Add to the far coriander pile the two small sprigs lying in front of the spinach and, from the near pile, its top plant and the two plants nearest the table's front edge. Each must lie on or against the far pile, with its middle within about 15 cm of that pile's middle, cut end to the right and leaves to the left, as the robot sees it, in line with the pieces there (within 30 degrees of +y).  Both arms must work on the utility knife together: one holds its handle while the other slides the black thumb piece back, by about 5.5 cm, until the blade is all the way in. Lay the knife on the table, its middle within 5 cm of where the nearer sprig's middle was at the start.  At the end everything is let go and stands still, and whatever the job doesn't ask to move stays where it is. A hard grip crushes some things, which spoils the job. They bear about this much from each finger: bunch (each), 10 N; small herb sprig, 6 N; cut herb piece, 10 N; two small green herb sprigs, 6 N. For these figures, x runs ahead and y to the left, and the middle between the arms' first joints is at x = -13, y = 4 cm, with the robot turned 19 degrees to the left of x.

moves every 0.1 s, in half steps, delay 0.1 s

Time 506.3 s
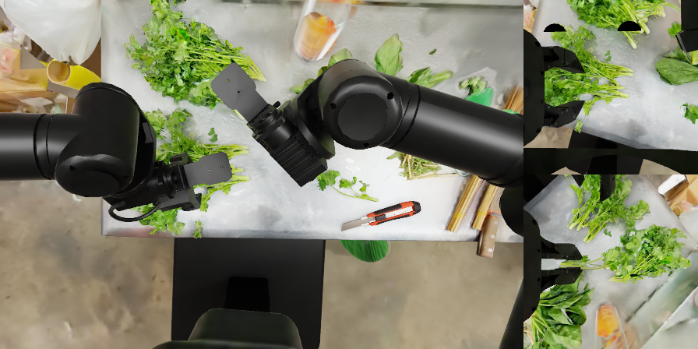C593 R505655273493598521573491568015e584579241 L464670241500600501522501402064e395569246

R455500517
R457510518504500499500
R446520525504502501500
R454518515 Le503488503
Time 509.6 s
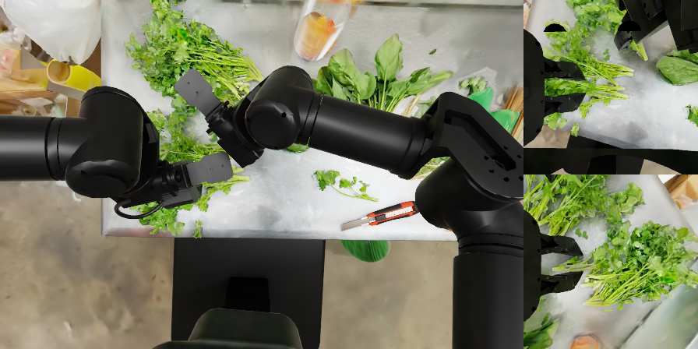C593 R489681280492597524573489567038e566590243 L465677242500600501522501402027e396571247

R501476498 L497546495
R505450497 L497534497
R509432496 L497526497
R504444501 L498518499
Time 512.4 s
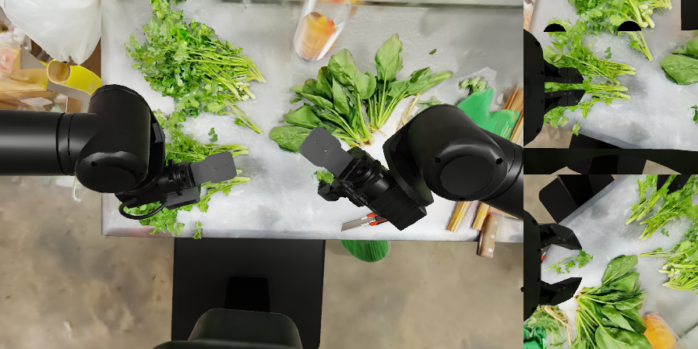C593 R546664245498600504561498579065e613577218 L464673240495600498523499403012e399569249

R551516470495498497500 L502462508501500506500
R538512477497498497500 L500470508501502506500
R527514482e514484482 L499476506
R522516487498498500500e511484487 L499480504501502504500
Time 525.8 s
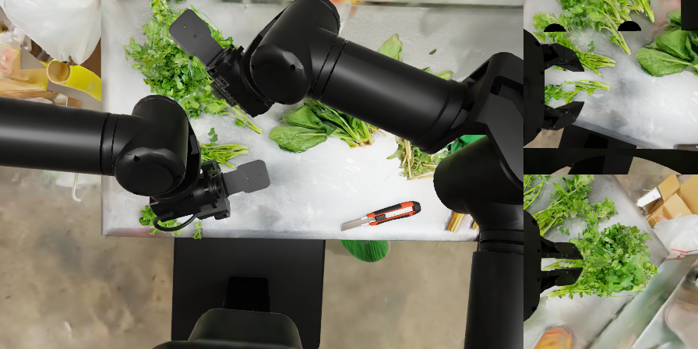C593 R483671295477595520568501573018e564579248 L480671237500600500525500403070e409571253

R505522505
R506518507e499512496
R505516505e499512496
R505516503
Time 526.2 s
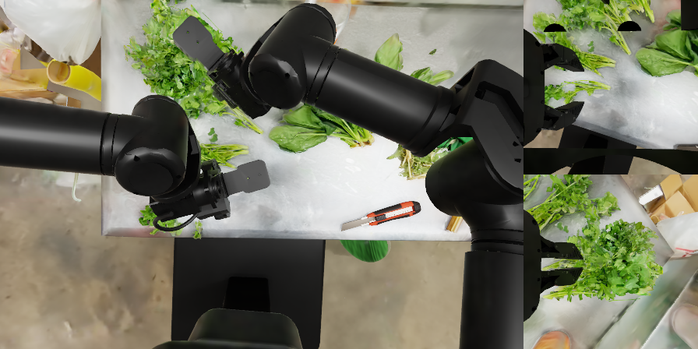C593 R483675295477595520568501573018e563581247 L480671237500600500525500403070e409571253

R503514505
R506514507
R506508507
R506504507
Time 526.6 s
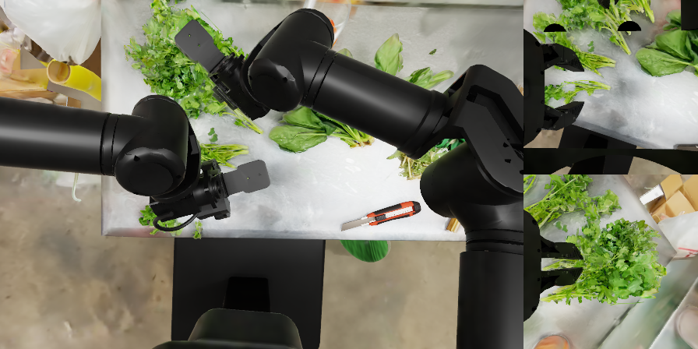C593 R483677295477595520568501573018e562583247 L480671237500600500525500403070e409571253

R506500507
R506500507
R506500507
R506500507
R503498505
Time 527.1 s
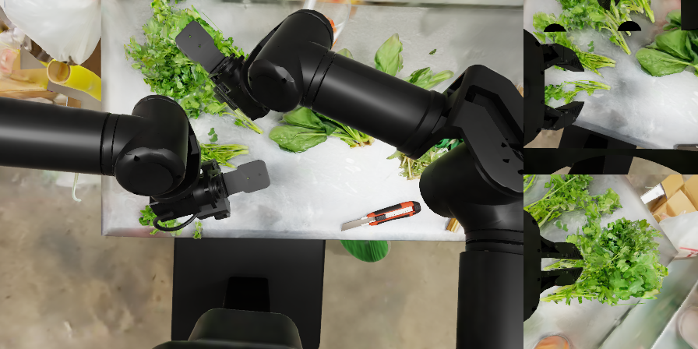C593 R484677295477595520568501573018e562582247 L480671237500600500525500403070e409571253

R503498503
hold
hold
hold
R500500502500500502523 L500512500500500500480
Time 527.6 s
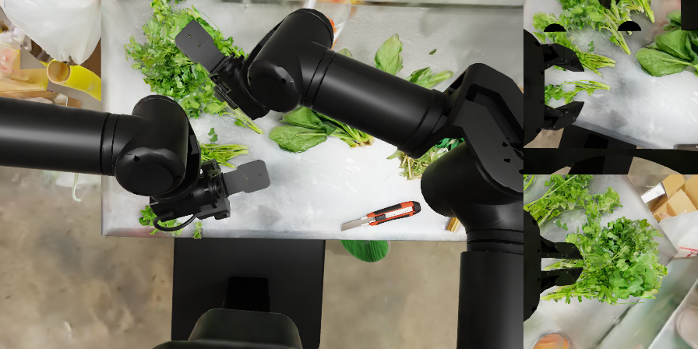C593 R484677296478595521568500573018e562582247 L480671237500600500525500403070e409572253

R500500502500500502523 L500522498500502500480
R502502500500500500518 L499542494498502500485
R500500498500500500507 L498556492498500500495
R501488496 L498554492
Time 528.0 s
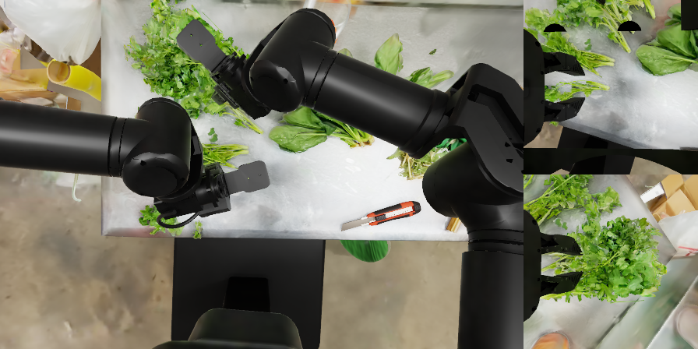C593 R484677296477595522568500573040e563582247 L480678237500600501524501403051e410576253

R501476494 L498546492
R511452493 L499534496
R516434488 L499526496
R513446493 L500516498
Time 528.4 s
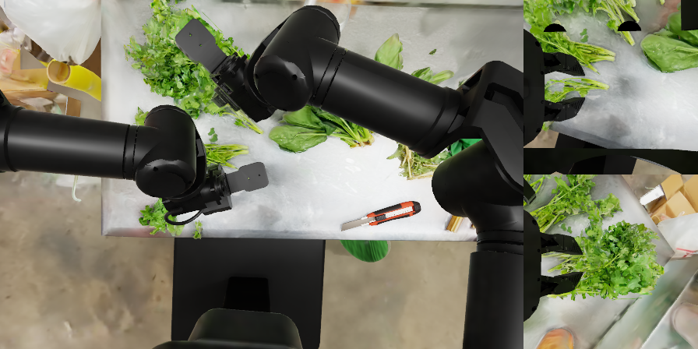C593 R486669293478595521568500573040e567580247 L480686237500600500524500403051e411580252

R525462482500492502525 L498508499500500500476
R543468465501488504525 L500504498500500500476
R550468468503490503518e571500477 L500502498498500500482
R551478464503490503507e567504472 L498500499498500500493
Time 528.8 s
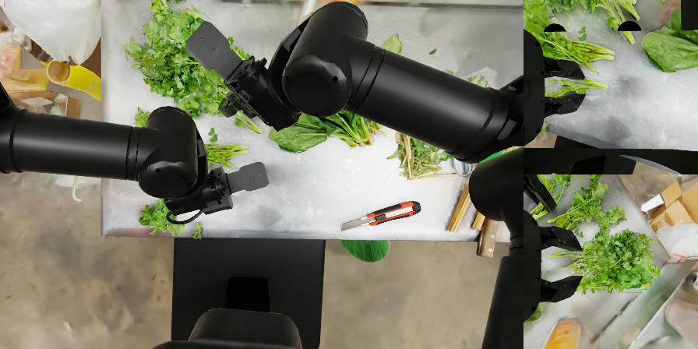C593 R493662288475595520563500577063e578577244 L480686237500600500524500403030e411581252

R552486457501488504500
R559490454499486502500
R539492473500492502500
R539492475502492501500 L500500500500500500507
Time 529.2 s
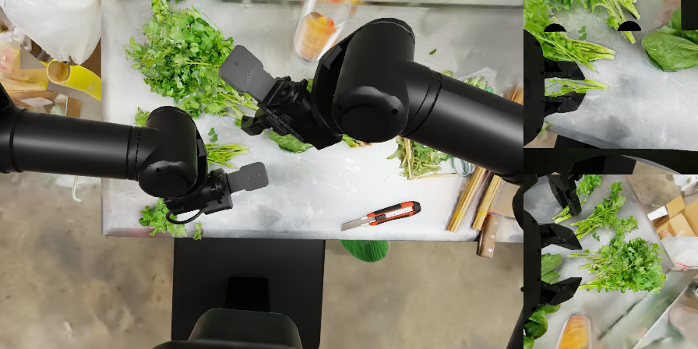C593 R503660280471594518557501582065e591576238 L480686236500600500524500403030e411581252

R549490462501488504500
R562492457501488504500
R541494474500492502500e545504463
R541496472500490502500e542504461 L500496500
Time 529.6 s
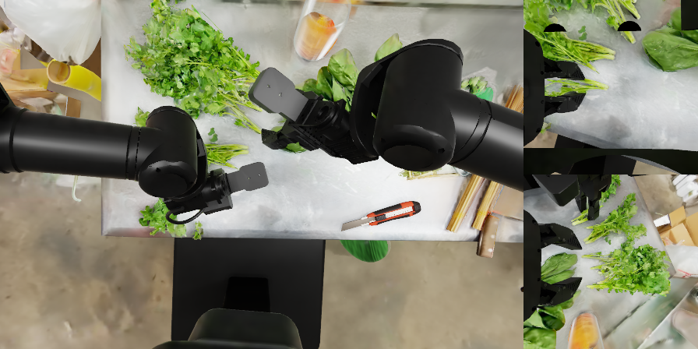C593 R513658273468593516550502587065e602574231 L480686236500600500524500403030e411581252

R550496466501488504500 L500492500
R565500460501488504500 L500490498
R541500474500492502500 L500492498
R545502471500490502500 L500484500
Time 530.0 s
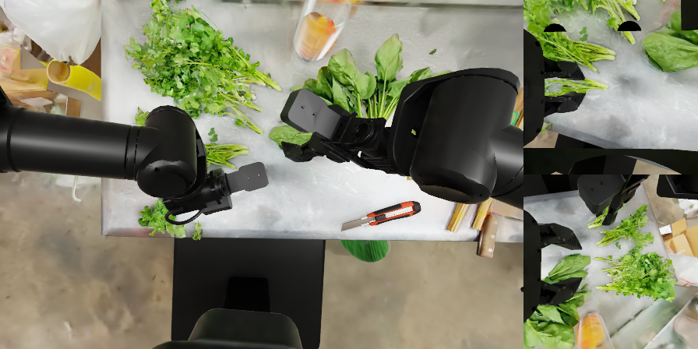C593 R522658267465592514543503590065e612573220 L480685236500600500524500403030e411580252

R554502467501486504500 L500476500
R567504462500486502500 L502472501
R543504474500492502500 L502480501500500502500
R544504476500492502500 L502476501
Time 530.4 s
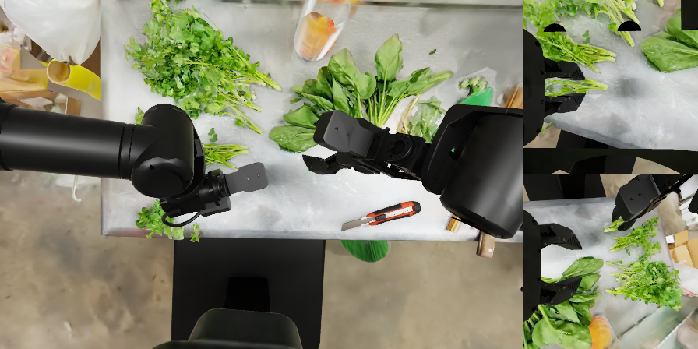C593 R531658261461592511534503594065e619569210 L480681236499600500524500403030e410578252

R554504469501486504500 L502468501499502504500e507490504
R567508462501486504500 L502464501
R547506471500492502500 L507476504
R545508471499492502500 L504470501501500504500
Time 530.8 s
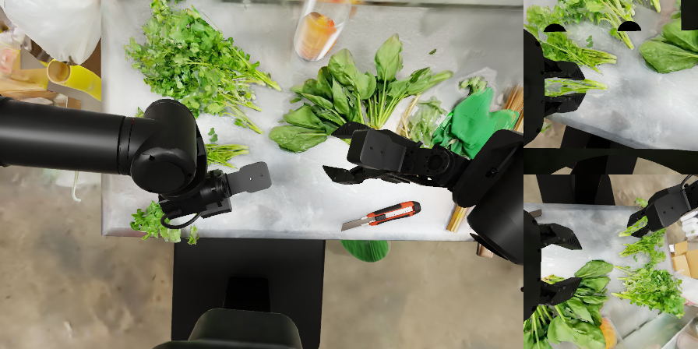C593 R543659255458590508525503597065e626565195 L480676237497600499523500403030e412575254

R552506467501486504500 L502460500497500507500
R570510463500486502500 L503456503500502508500
R547508473498492500500 L499472506
R548508475498494500500 L501478504501500504500
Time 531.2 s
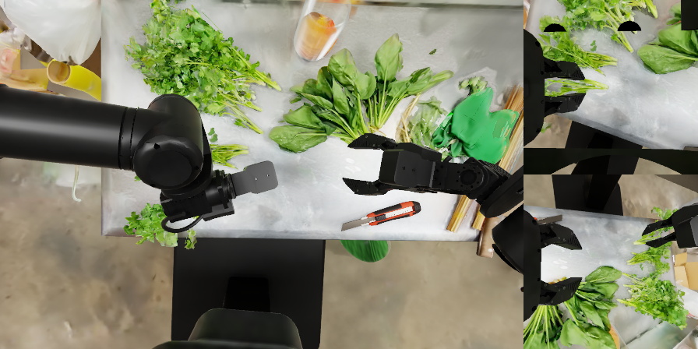C593 R552659250455589505516502599065e628561185 L480669236492600498523500403030e414570255

R556504469501486504500 L500476498497500505500
R571510463501486504500 L503472503
R549508474499494502500 L501482504500500502500
R548508475498494500500 L500488502
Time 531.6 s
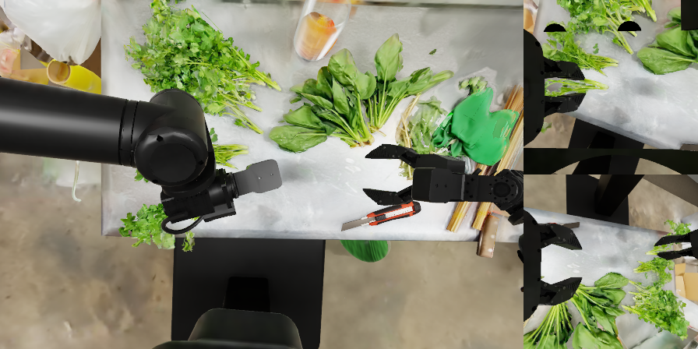C593 R562660244453588501507502600065e629558176 L480664236490599497523500403030e416566256

R556506469500486502500 L501490498500500502500
R571510463500486502500 L501488498
R548508475500492502500e499480488 L502492500
R548506475500492502500e499482494
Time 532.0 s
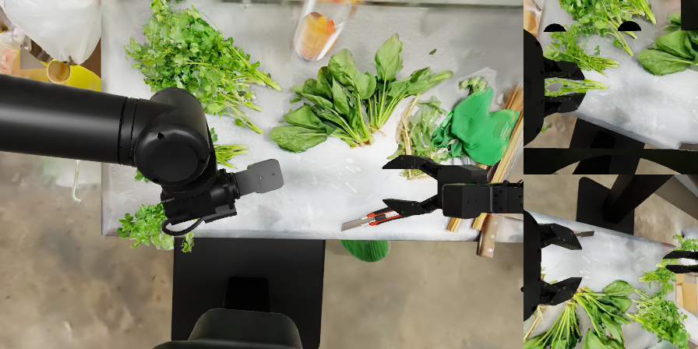C593 R574661238451587498497501600065e629555170 L480662237489599498524500403030e417564257

R558506466499486502500
R573510463498486500500
R548508477500492500500
R546514475500492502500
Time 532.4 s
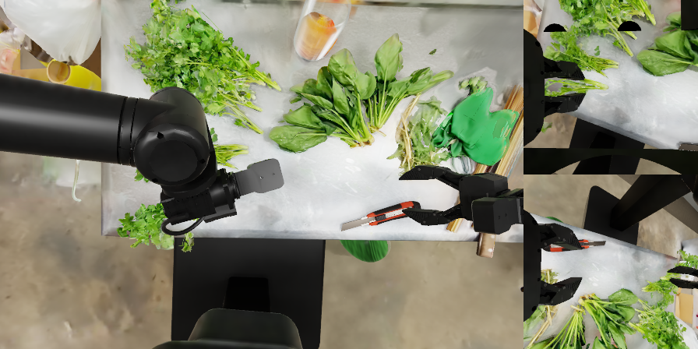C593 R584662232450586493488501599065e628554170 L480662237489599498524500403030e417564257

R545518473501488504500
R551522472498492500500
R538516477498492500500
R525512484
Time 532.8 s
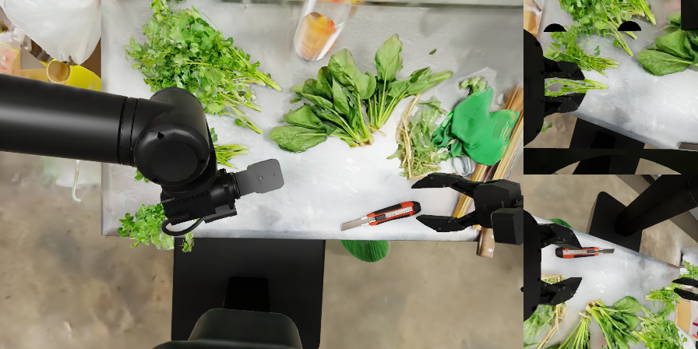C593 R592665228449585490481500598065e629555171 L480662237489599498524500403030e417564257

R518514490500496500500
R516516490
R514516491500496502500
R512512491
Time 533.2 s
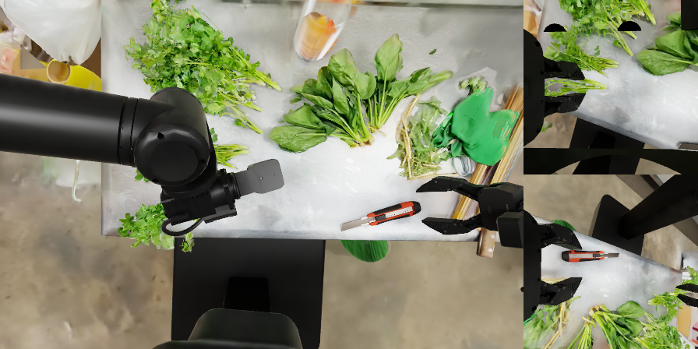C593 R596668226448585489478499598065e629556173 L480662237489599498524500403030e417564257

R510512491
R510512491500498500500
R510510491
R509508494498498500500
